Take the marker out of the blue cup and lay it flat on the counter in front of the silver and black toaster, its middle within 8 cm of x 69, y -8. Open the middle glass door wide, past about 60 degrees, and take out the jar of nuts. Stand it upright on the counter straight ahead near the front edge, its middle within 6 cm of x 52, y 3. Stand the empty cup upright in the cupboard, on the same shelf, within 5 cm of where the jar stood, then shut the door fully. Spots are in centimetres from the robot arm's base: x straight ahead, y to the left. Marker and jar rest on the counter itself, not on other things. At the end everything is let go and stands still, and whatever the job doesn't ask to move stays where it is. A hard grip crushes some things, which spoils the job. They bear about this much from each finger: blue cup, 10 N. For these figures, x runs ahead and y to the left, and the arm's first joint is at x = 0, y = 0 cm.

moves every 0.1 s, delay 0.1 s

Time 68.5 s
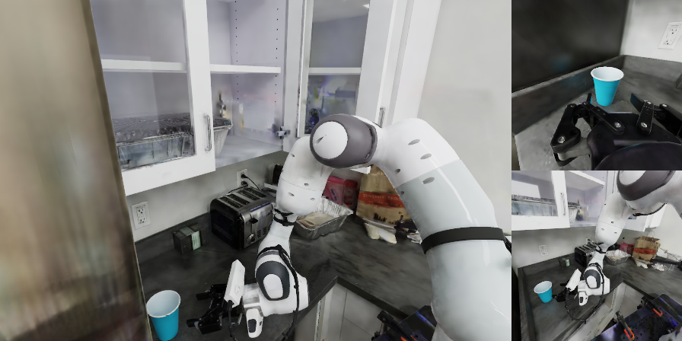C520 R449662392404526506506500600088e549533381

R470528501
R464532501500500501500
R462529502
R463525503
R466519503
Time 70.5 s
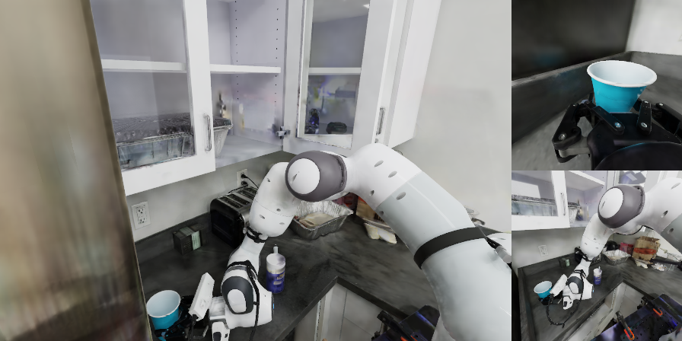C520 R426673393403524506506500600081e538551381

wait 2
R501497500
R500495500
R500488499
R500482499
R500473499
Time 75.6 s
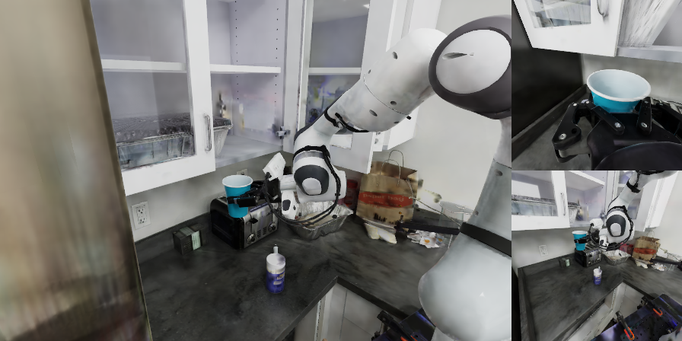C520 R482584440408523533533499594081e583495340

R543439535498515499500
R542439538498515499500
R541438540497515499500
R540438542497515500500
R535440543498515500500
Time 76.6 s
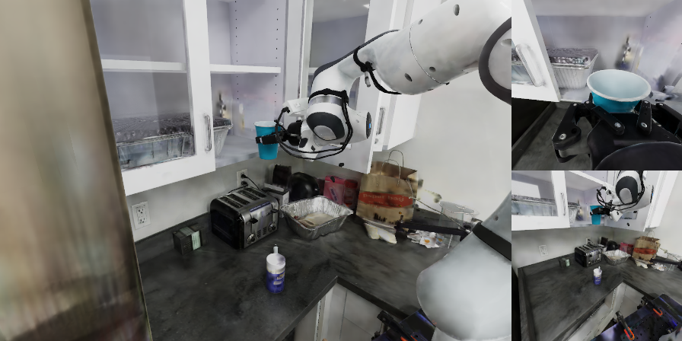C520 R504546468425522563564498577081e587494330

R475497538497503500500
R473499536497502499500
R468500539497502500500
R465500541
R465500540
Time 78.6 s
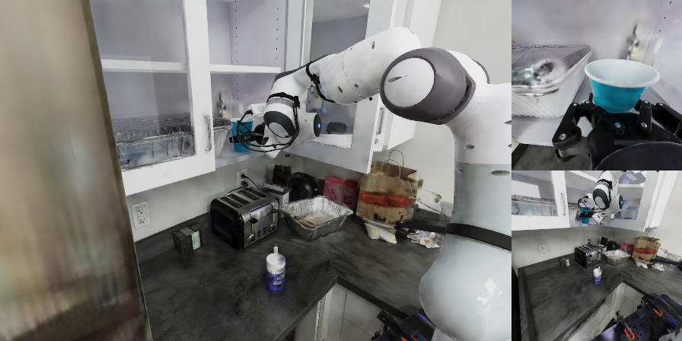C520 R480555493427525563565501576081e575503361

R498501506
R498499505
R498498505501500500506
R498497505501500500506
R498497505501500500505
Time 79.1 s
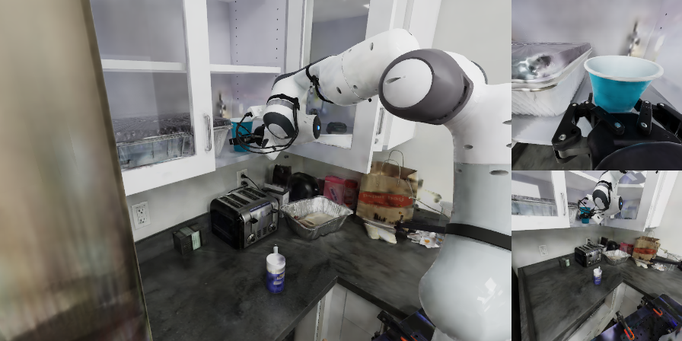C520 R480556493427525563566501575085e575504361

R498497505
R498498504
R499499503
hold
hold
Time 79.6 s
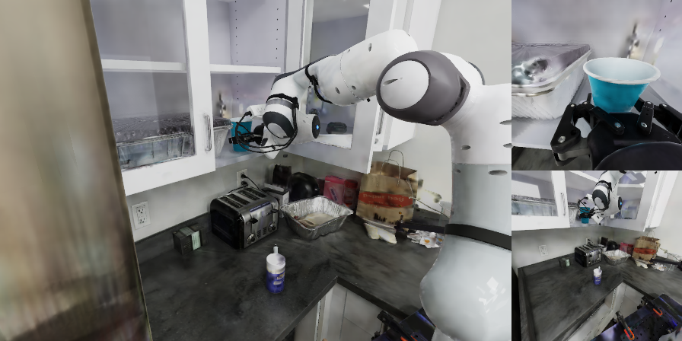C520 R480556494427524564566501575087e574504362

hold
hold
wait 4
R504500495
R508500491
R519499481
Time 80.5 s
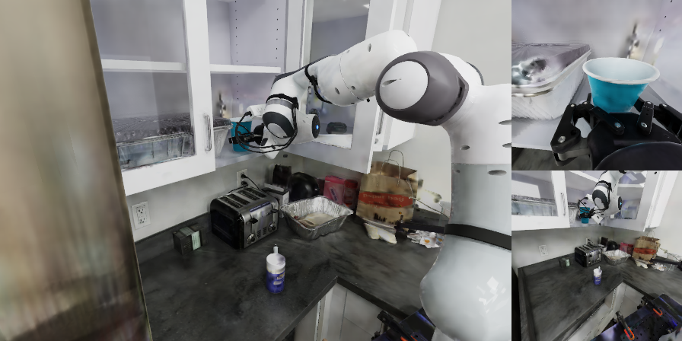C520 R480556494427524564566500575087e575504361

R530498471
R530496469
R534495462501499502500
R535496456501498503500
R538498451501497503500
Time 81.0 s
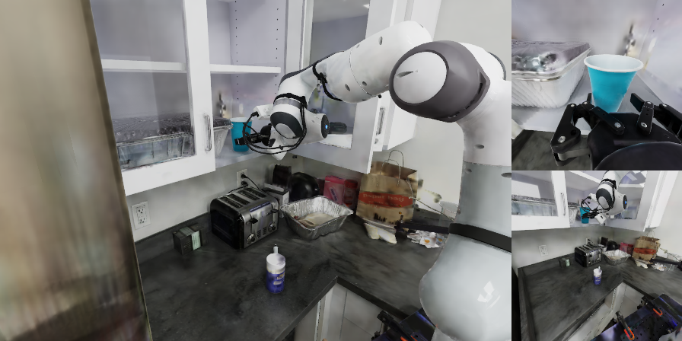C520 R487556489427525564566499575087e577501356

R531498459501497503500
R530500456502496504460
R529502453503494505460
R530504448503492505460
R526503457503494505460
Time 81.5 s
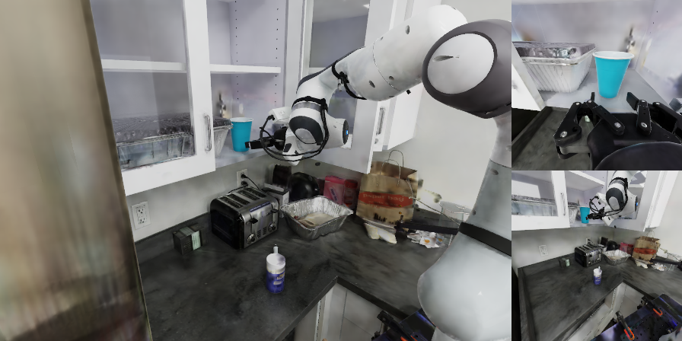C520 R497557476422522559561500580065e584496343

R527502454503494505466
R527503451504493505476
R529504447504492505486
R525503456503493503500
R526502454503493504500
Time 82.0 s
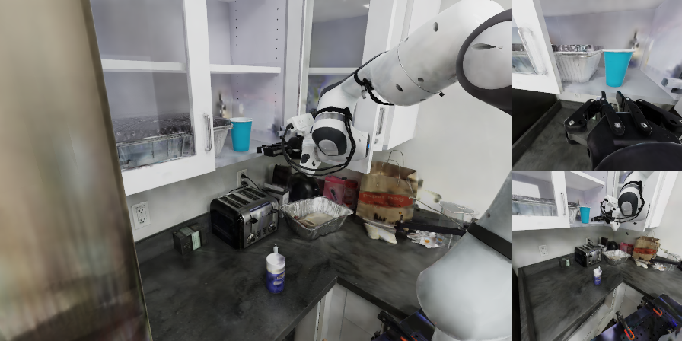C520 R504558465417516554555501584031e588494333

R525502452504492504500
R528504448504491505500
R524503457503493504500
R525502456503494504500
R525502453504493505500
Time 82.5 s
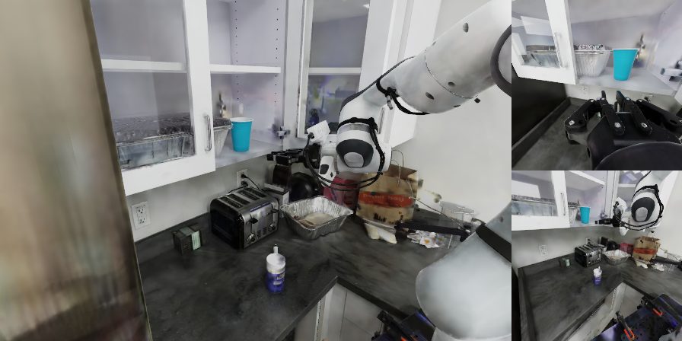C520 R511561452412511546546501589031e592493324

R527503448504492505500
R524502458503494504500
R525501457503494505500
R525501454504493505500
R527502450504492506500
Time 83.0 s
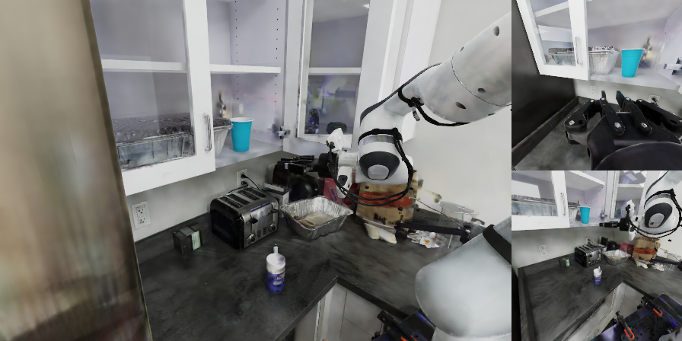C520 R519563440408506538538501592031e596494316

R523501460503494505500
R526500460503494504500
R528500459503493504500
R531500457503492504500
R537499459502492504500
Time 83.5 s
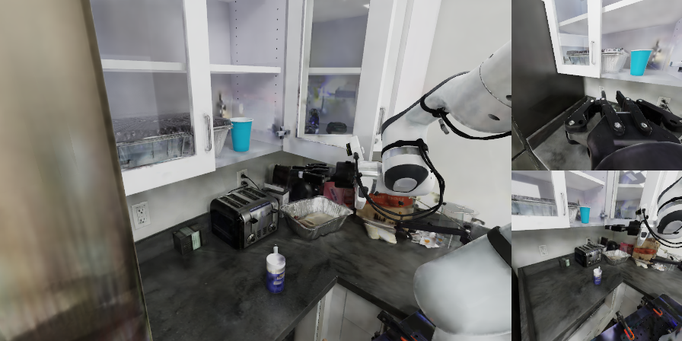C520 R527565427404502528528501596031e599495310

R540497461502492503500
R537496467502493503500
R539494472501492501500
R541493476500491500500
R540492481500492499500
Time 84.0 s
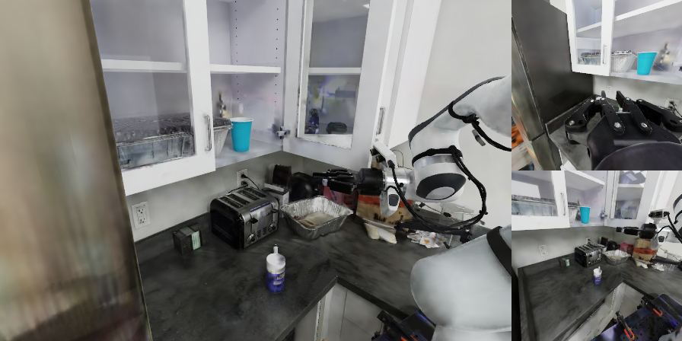C520 R542566415401500516516499599031e601496307

R543489489499492498500
R546488495498492497500
R547488499497491496500
R549489504497491495500
R550489506497491494500
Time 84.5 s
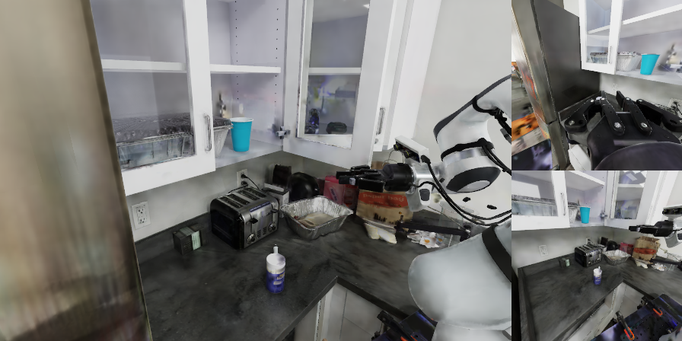C520 R559562412400504506506498600031e602495310

R550489508497491494500
R538492507497493495500
R538492507498493495500
R540491506498492495500
R546489506498491494500
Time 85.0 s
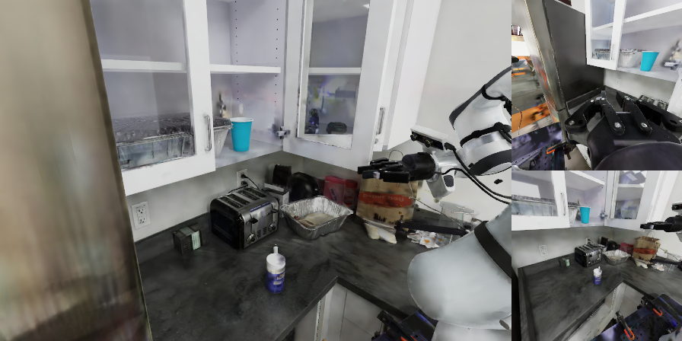C520 R573560414401512497497499600031e603494319

R538490505499493496500
R539489508499492496500
R540489509499491495500
R542488510500491495500
R542485517501490495500
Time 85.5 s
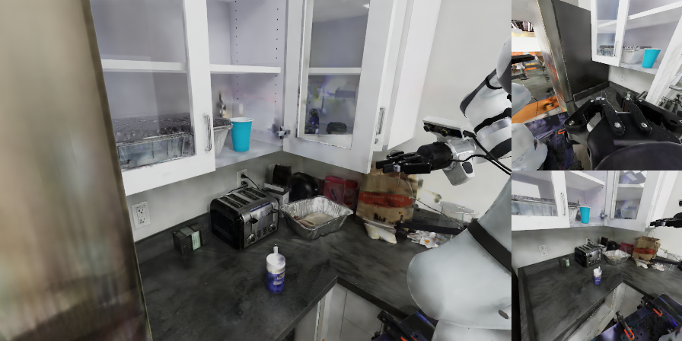C520 R586557416402518490490500599031e604494329

R541483523501490495500
R533485522501491496500
R526484528501491496500
R521482533501491497500
R517482530501492498500
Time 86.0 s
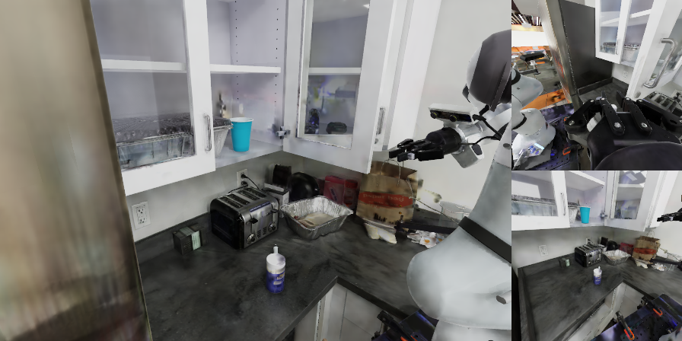C520 R598551425405525481481501598031e606497345

R510479536501493500500
R504476542501494501500
R500473546501495502500
R498474545500496502500
R498476540499496502500
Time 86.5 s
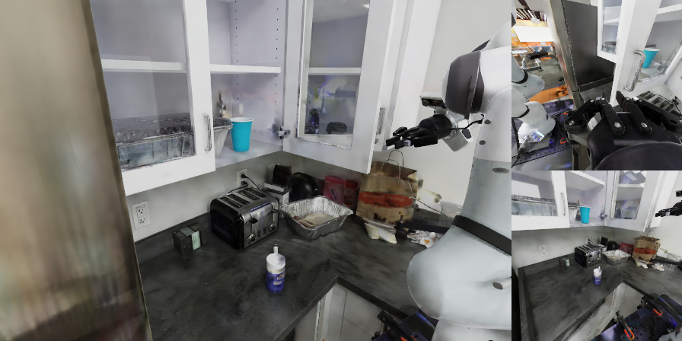C520 R599545438407528475474500597031e607501358

R499479533499497502500
R500481527499498503500
R501482523499498503500
R501483518499499503500
R502486513500499503500
